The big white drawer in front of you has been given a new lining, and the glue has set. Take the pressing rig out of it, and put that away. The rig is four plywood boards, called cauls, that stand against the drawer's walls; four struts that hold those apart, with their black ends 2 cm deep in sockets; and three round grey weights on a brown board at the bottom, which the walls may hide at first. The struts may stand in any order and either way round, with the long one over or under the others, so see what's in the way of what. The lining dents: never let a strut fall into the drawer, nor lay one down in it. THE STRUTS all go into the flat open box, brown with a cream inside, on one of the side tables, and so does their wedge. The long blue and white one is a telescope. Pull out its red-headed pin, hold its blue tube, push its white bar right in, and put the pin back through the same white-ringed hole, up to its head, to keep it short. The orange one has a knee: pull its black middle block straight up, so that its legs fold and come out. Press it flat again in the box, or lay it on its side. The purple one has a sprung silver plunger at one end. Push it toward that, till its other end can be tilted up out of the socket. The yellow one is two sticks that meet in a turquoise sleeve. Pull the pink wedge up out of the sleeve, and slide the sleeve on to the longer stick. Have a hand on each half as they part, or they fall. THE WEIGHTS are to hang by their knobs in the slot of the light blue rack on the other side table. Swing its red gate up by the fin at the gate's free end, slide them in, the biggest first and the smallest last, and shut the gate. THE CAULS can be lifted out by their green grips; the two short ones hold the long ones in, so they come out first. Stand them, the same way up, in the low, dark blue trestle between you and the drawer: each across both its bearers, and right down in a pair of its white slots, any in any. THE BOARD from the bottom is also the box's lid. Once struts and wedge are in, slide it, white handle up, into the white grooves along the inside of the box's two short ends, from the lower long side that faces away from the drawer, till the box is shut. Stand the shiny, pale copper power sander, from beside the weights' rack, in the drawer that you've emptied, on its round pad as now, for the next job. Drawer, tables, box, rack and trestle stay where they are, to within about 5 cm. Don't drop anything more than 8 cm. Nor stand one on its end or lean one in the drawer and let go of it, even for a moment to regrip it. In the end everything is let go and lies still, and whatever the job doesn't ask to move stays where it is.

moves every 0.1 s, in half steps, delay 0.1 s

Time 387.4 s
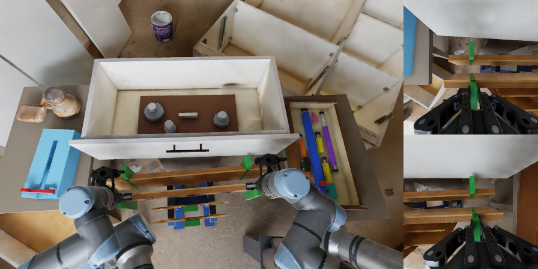C568 R561712278499599511600500508017 L427712266499600510600500509018

R499522502 L498522499
R499524502 L498524499
R500526500 L498524499
R500526500 L500524500
R500524500 L500524500
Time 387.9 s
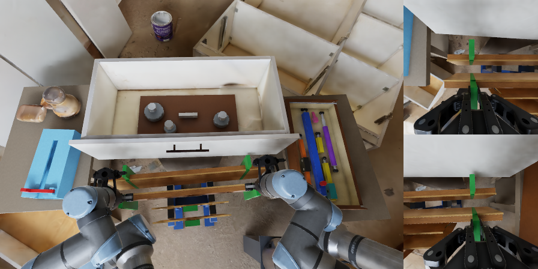C568 R561716278499599511600500508017 L427716266499600510600500509018

R500522500 L500522500
R500520500 L500520500
R500516500 L498516499
R500514500 L498514499
R500514500 L498514499
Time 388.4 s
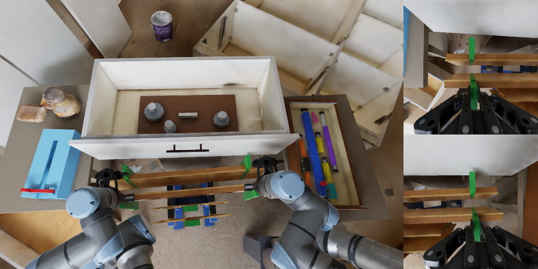C568 R561719278499599511600500508017 L427719266499599510600500509018

R500512500 L498514499
R500512500 L498512499
R500512500 L498512499
R500510500 L498510499
R500510500 L498508499
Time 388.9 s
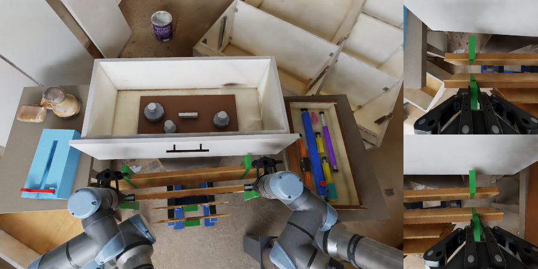C568 R561721278499599511600500508017 L427721266499599510600500509018

R500508500 L500508500
R500508500 L500508500
R500508500 L500508500
R500508500 L498508499
R499508502 L498508499
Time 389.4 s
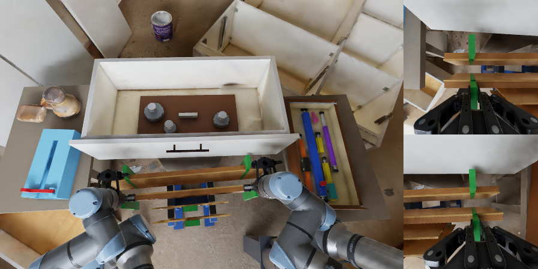C568 R561722278499599511600500508017 L427722266499599510600500509018

R499508502 L498508499
R499508502 L498508499
R500508500 L498508499
R500506500 L500506500
R500504500 L500504500
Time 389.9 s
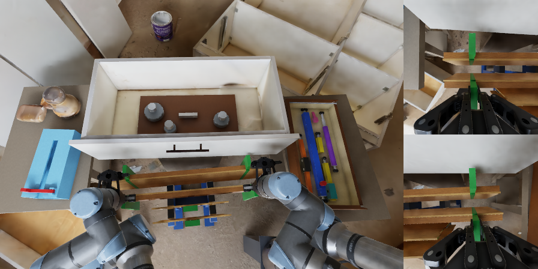C568 R561723278499599511600500508017 L427724266499599510600500509018

L500502500
L498502499
hold
hold
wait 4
R500500500500498500519 L500498500503500499519
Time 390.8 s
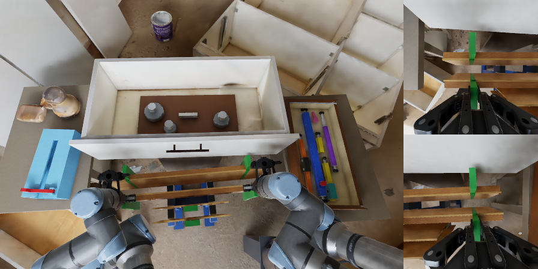C568 R561724278499599511600500508017 L427724266499599510600500509018

R500500500500498500519 L500498500503500499519
R500500500500498500519 L500498500503500499519
R500500500500498500519 L500500500500500500519
R501500498498500499511 L503500499500500500513
hold
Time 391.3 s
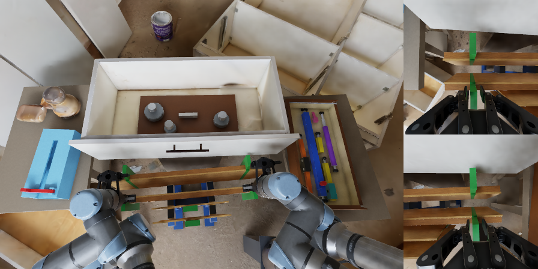C568 R560724278499599511600500509036 L427724266499599511600500509037

hold
hold
hold
hold
hold
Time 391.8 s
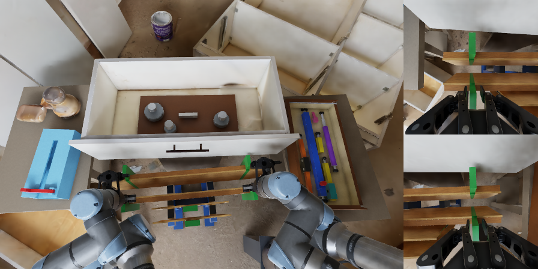C568 R561724278499599511600500509036 L427724266499599511600500509037

hold
R500488500502500501516 L498488499500500500516
R501478498502500501516 L499476497500500500516
R501466498502500501516 L499464497500500500516
R499460497500500500516 L499458497500500500516
R500456496 L499454497
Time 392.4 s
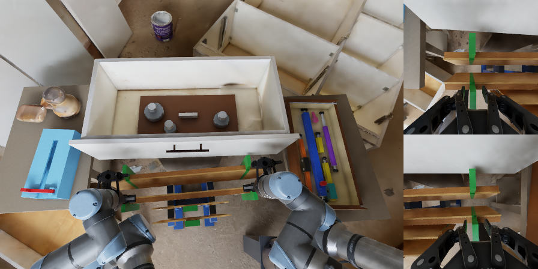C568 R561722278499599511600500509050 L427723266499599510600500509048

R500454496 L500452496
R500452496 L500450496
R500454496 L500452496
R500466496 L501464498
R499478497 L501474498
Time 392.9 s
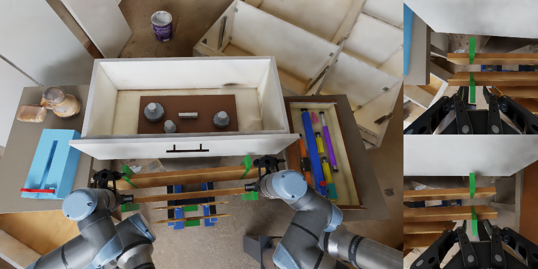C568 R561715278499599511600500509052 L427715265499599510600500509052

R499488497 L500484500
R498494499 L500490500
L500494500
hold
hold
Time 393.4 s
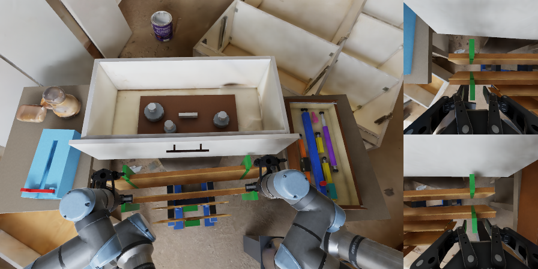C568 R561713277499599511600500509052 L427713265499599510600500509052

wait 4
L497498503498496499500
L486486507497488497500
L469470517492476492500
L447452530486460488500
L422436541481444483500
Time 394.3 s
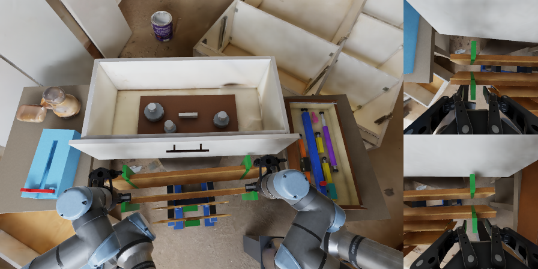C568 R561713277499599511600500509052 L427712266499600510599500511052

L393424555477428477500
L361416564472416473500
L326418569469406470500
L293424566466398467500
L264438558465394464500
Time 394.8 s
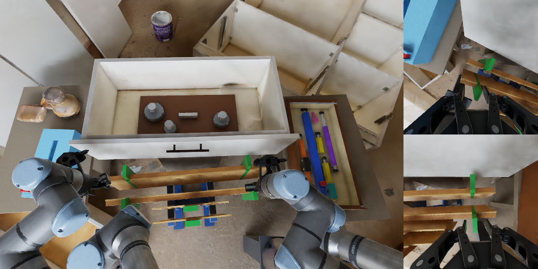C568 R561713277499599511600500509052 L412701273508600500589493544052

L308460540473416471500
L292474526474416470500
L279492510474416470500
L259506496473412467500
L250520477473410467500
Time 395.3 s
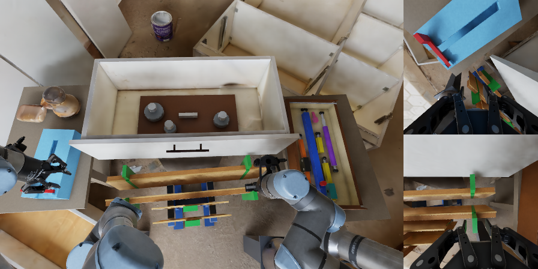C568 R561713277499599511600500509052 L378693280528596493553491584052

L259534461473416467500
L284542452476424469500
L322542450481438473500
L369536456487454479500
L415526469492470488500
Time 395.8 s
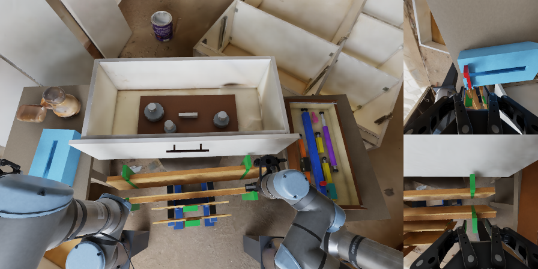C568 R561713277499599511600500509052 L344697276546589496513497599052

L452518480494484493500
L476510490497492497500
L489506495
L494504498
L498504499
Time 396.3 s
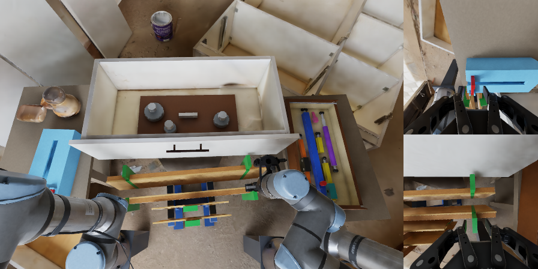C568 R561713277499599511600500509052 L336699273550587499503500600052

hold
hold
hold
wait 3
L507510499500500500480
L513520499500500500480
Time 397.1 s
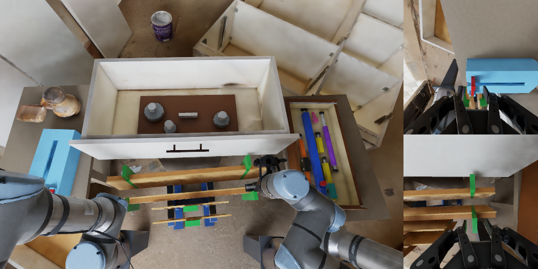C568 R561713277499599511600500509052 L335699273550587499503500600052

L520528499500500500480
L517524501
L519528501500500500493
L522530500
L523534501
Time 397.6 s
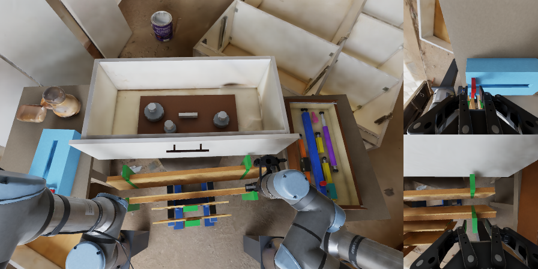C568 R561713277499599511600500509052 L338703272550587498503500600032

L519528501
L514518502500498500468
L508510501500498500468
L506504502500498500468
hold
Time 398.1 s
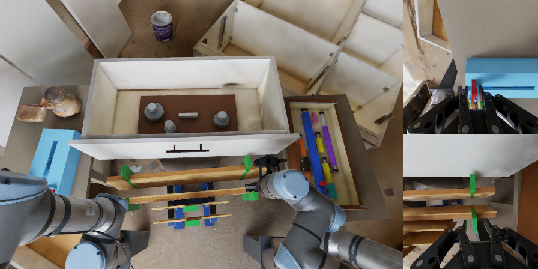C568 R561713277499599511600500509052 L340707272550587498503500600026

L502500501502500501481
L502500501500500500486
L502500501500500500486
L502500501500500500486
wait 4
L504488500500500511490
L509478499502500522490
L509474499501500524490
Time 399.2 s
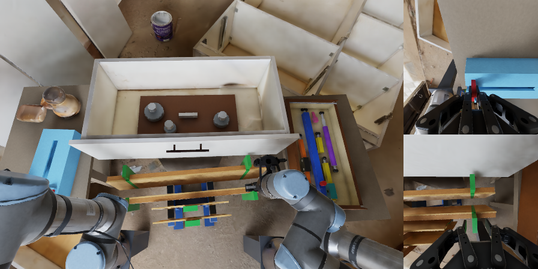C568 R561713277499599511600500509052 L340707273549587499502500600014

L513468499501502533490
L513464499502502538490
L513468499501502533490
L518466499500500537490
L520466499501500539490
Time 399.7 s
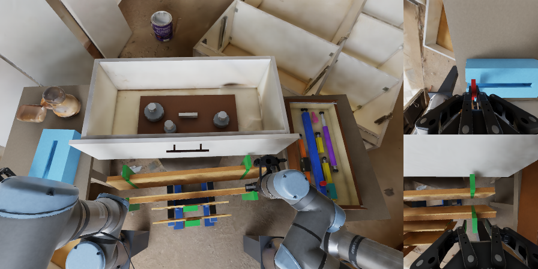C568 R561713277499599511600500509052 L342702273533594499502500600014

L520470499501500535490
L522470498500500537490
L524468499501500539490
L522472498501500535490
L526474500500500537490
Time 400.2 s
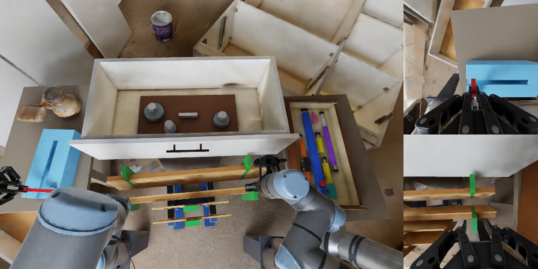C568 R561713277499599511600500509052 L344698273516599500502500600014

L529474499501500539490
L527478498501500535490
L530478500500500537490
L533478499501500539490
L529480499501500535490
